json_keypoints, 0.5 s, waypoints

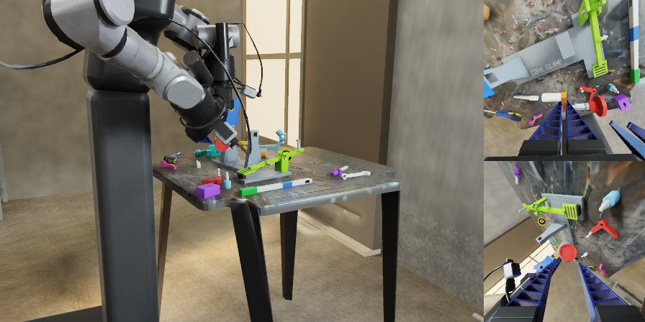R 187 -77 136, 58 59 -56, -73 7 -68, 49. L 239 19 118, 7 -4 -100, -15 -99 3, 9. Camera -218 -1180 325, 39 90 -22, 92 -40 0
{"right": {"points": [116.9, -148.5, 202.9, 211.8, -80.0, 159.6, 161.8, -75.0, 112.6]}, "left": {"points": [230.2, 23.4, 237.8, 236.9, 4.8, 118.6, 241.2, 33.1, 117.9]}}

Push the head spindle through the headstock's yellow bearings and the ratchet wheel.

{"right": {"points": [140.4, -126.5, 165.6, 235.8, -54.7, 128.9, 185.5, -45.7, 81.6]}, "left": {"points": [230.2, 23.6, 237.9, 237.5, 9.3, 118.6, 240.5, 29.1, 118.0]}}
